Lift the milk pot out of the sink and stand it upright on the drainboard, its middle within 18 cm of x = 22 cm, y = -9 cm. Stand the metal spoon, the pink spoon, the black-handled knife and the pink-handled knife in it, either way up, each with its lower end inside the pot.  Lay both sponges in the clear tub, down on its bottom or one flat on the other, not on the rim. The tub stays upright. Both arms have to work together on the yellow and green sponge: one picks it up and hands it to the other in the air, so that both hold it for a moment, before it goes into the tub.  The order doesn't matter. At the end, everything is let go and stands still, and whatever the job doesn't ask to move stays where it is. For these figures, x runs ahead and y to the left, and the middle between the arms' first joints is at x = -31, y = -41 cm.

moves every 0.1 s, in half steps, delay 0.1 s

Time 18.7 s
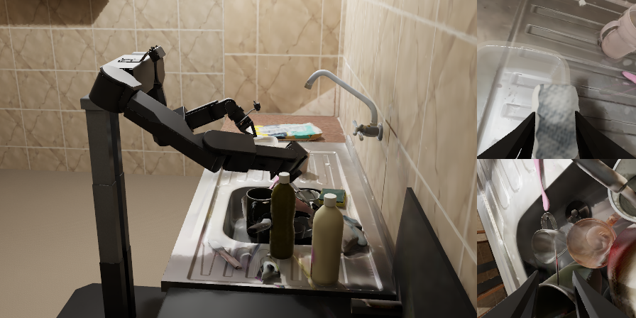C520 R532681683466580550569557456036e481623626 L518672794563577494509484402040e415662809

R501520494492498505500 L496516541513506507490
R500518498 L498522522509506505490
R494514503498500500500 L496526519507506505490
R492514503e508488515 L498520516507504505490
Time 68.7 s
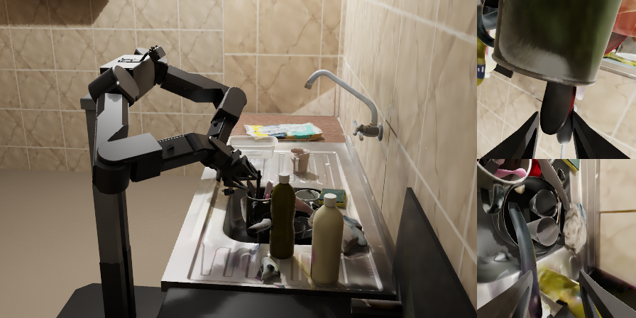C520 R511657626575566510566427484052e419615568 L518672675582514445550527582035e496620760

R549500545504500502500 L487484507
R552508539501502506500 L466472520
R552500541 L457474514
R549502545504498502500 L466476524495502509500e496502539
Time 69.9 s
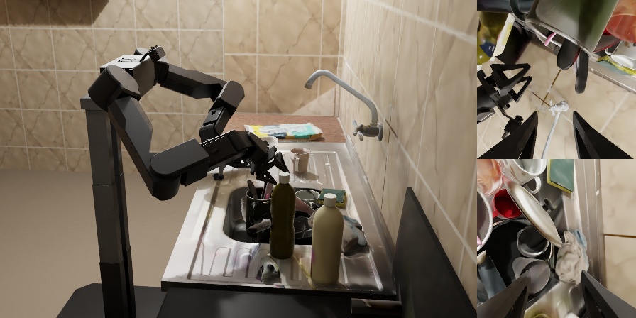C520 R537662646570571509571433477055e449629587 L510663684576519438547550573039e494617778

R547504546500500502500 L520480536485500516500
R554510541498502504500 L513478525478504524500
R546506538 L517478530485500516500
R546504542500500502500 L519476532485500514506
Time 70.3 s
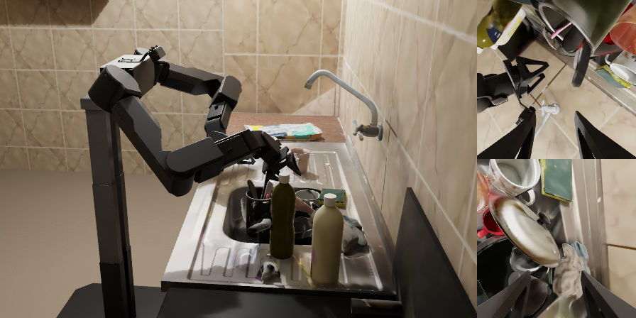C520 R546664654567573510573436475055e458630595 L513660689572521434540565565042e491614788

R554514539500502502500 L513474525478506522506
R548510533e539502548 L519480530485500516500
R542512542498500502500 L524482536487498515500
R550520539500502504500 L517480526480504524500
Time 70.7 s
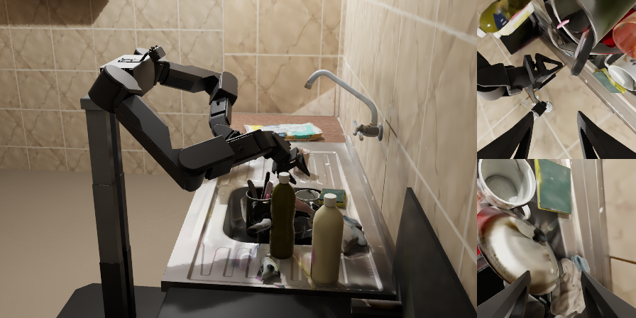C520 R554668660565575510574438474055e465630604 L514657693566522429532578554047e488611797

R545512530 L525480532485498514500
R542514536498502502500 L530486537487496513507
R548524537498502502500 L519484532480502524507
R541520532 L524486534485498516500
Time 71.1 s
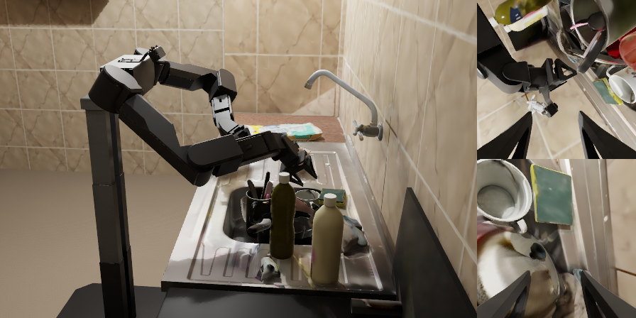C520 R562673666563577510576441471055e471630612 L515653696560522423522588542051e484609804

R535518533498500502500 L526492536487496513500
R537520524498500502500 L515494525484502520500
R538522518496504502500 L517494530486500518500
R524510520 L519500528493496511500
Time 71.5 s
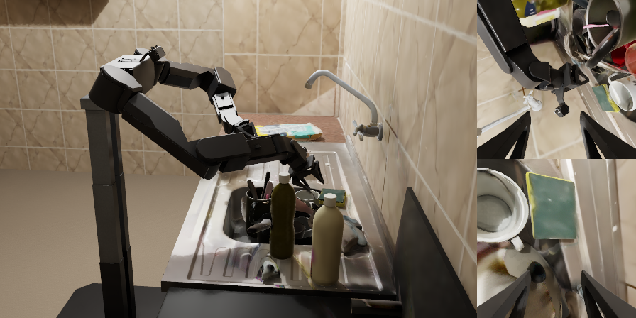C520 R568679671561578510577444470055e476629621 L518650701555519419512595530053e480608809

R518508516 L514500523495496509506
R517508510496500500500 L508498517493500511506
R517508512 L512498521493498511500
R518502516 L514500521495498509500e485506516
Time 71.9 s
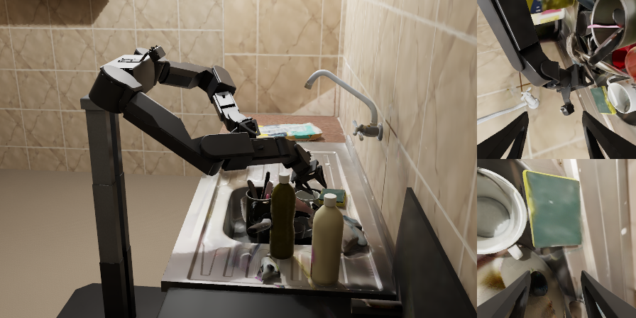C520 R571683672560580508578445468055e479628626 L519648703554519418505597525058e478607811

R516498515 L510502517495498507500e485508514
R515498511498498498500 L510502517495496509500
R515498513 L508502517495498509500
R515498513 L510498517495498507500
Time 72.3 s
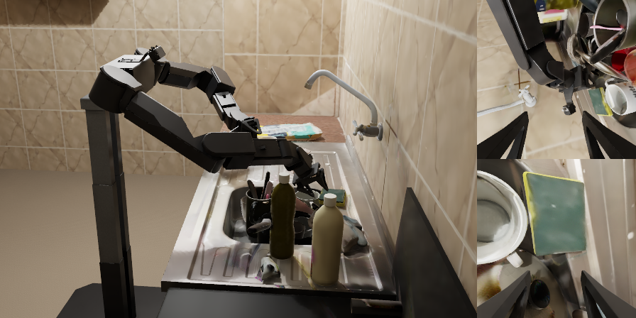C520 R572686673559580509578446468055e480627629 L520648705552518417501598521058e477608813

R511494513 L510502515496498504500
R509488511 L507506511
R509484511 L505506510
R509484511 L505504510
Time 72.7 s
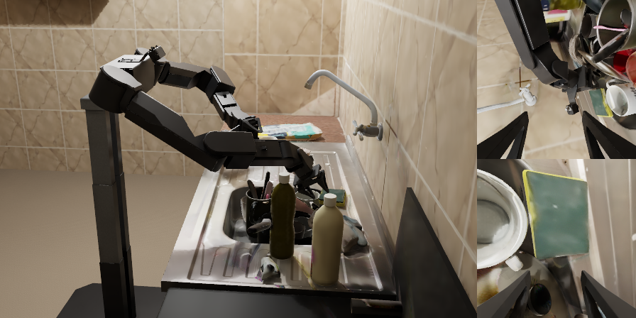C520 R573687673559580508578446468055e481627631 L521647705552517416499598519058e476608814

R507486511 L505504510
R503494506 L505504508
L502504504
hold
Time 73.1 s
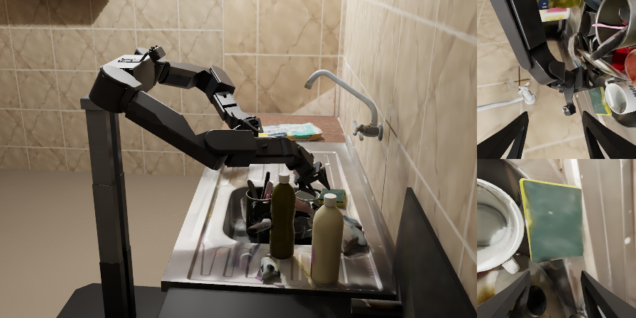C520 R574686675560580508578445469055e482626632 L521648706552517416499598519058e476608814

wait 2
R504506504496490502500
R507512505490480505500
R510518499490486505500
R509522493492492503500
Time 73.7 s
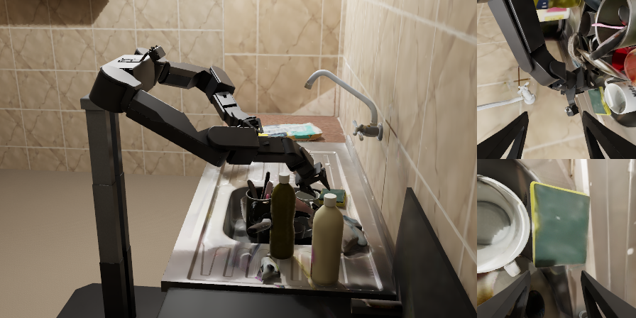C520 R575687676558581512581445479055e483623635 L521648707552517416499598519058e476608814

R501536490494498503500
R497542488
R495530494
R493522495
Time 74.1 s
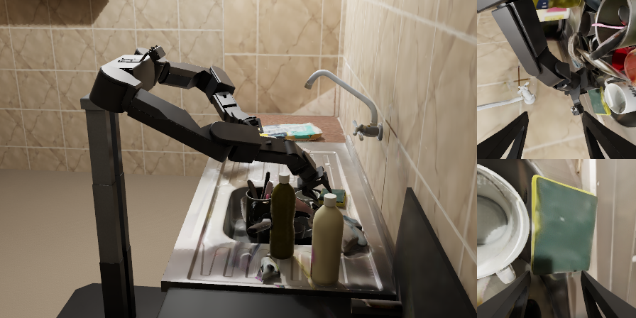C520 R576691676558581511581444483055e485621640 L521648707552517416499598519058e476608814

R504516502
R513512505
R520502502500508496500
R527488491503516488500
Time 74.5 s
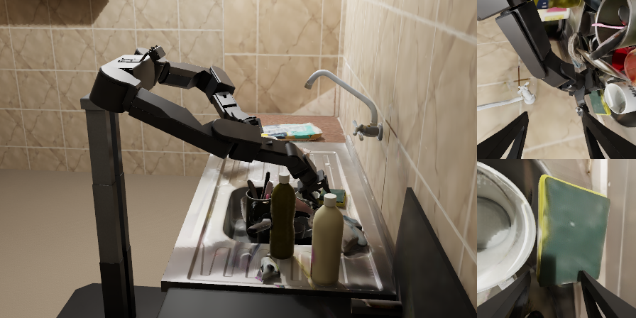C520 R577694678558581512581444482055e486620645 L521648707552517416499598519058e476608814

R520496484505516487500
R517502486507516487500
R503514490504510496500
R497520492504510500500
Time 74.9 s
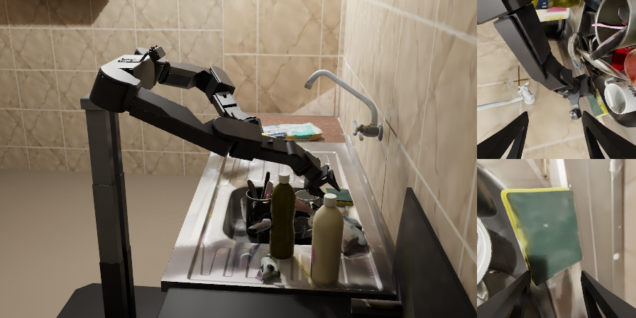C520 R584689676568573507572435475055e487620647 L521648707552517416499598519058e476608814

R503514494506512495500
R504512500505510493500
R492518501504506498500
R484520498
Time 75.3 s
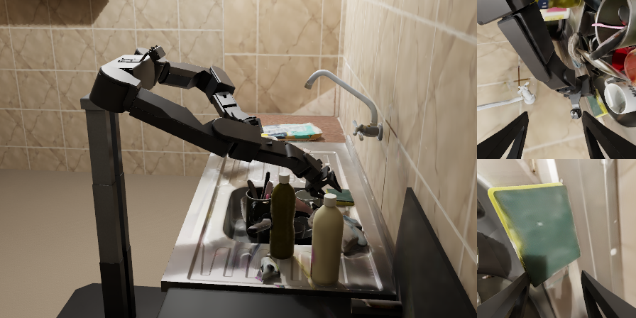C520 R585690675571570504568433470055e486621648 L521648707552517416499598519058e476608814

R480516500
R486514499
R492510501506500501500
R494508501
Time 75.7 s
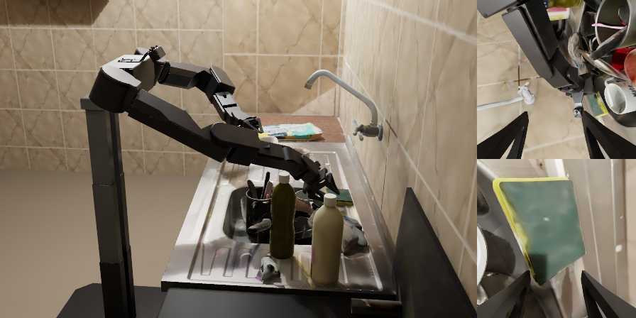C520 R583691675572570503567432470055e485624645 L521648707552517416499598519058e476608814

R494508501
R494508501
R494510499
R494510497
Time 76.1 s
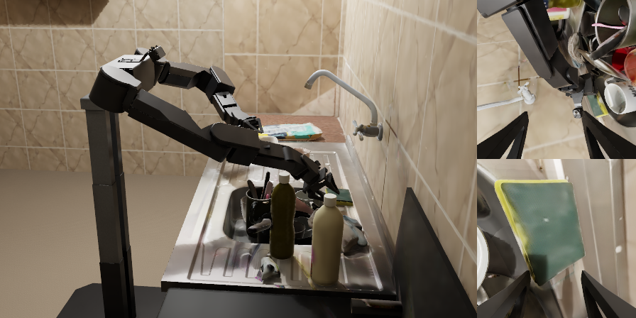C520 R583691676572570504567433469055e485624645 L521648707552517416499598519058e476608814

R496508496
R498504498
hold
hold
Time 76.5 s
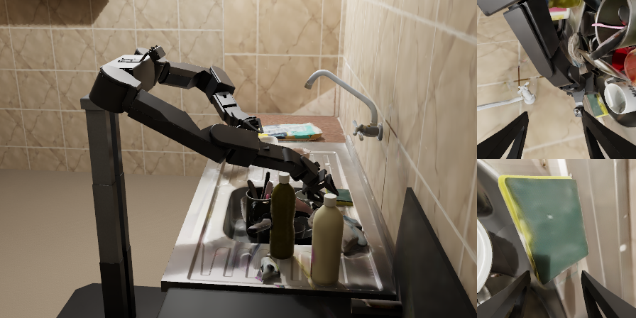C520 R583692675571570505568433469055e484625644 L521648707552517416499598519058e476608814

R496502504502498496500
R495506509505496489500
R501516508503496488500
R511522505501498488500
R516518500497500486500
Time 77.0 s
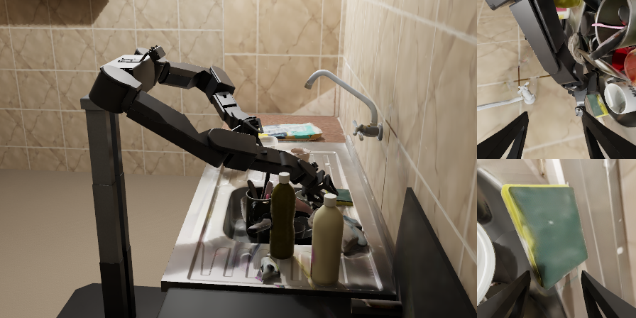C520 R583693677576564509563430466055e483628644 L521648707552517416499598519058e476608814

R512518501495500488500
R506512497495500494460
R499508492494502501460
R502492496496500498460
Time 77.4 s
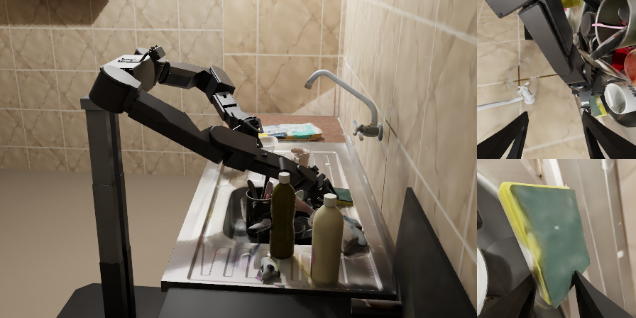C520 R585695677581558509557426466033e484628650 L521648707552517416499598519058e476608814

R500490500496498500476
R500482496496498500478
R498472496498498500479
R500462496498498500481
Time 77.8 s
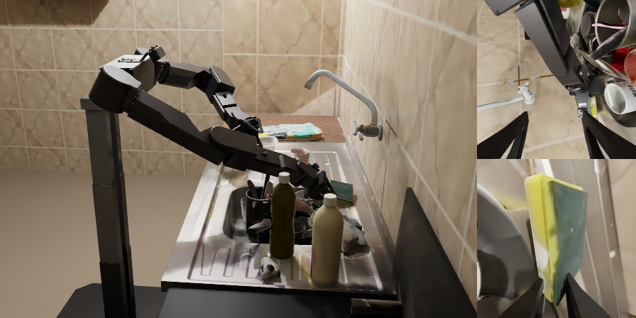C520 R586692677581558508557425467019e483628646 L521648707552517416499598519059e476608814

R498454502500498500484
R483440510503488490485
R471424511506478479486
R449424509506472475488
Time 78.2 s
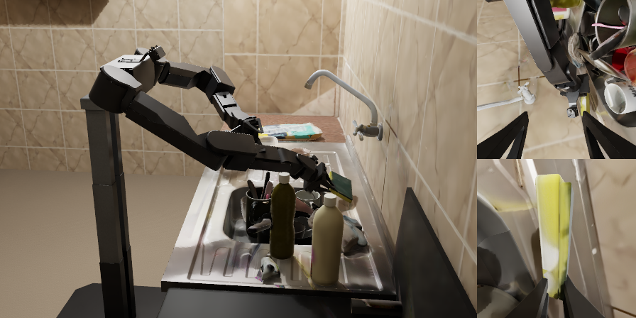C520 R584682676582556511556423469013e481628635 L521648707552517416499598519059e476608814

R438422518503468474489
R433412531503464470489
R431410531503464470490
R422428528503466472490
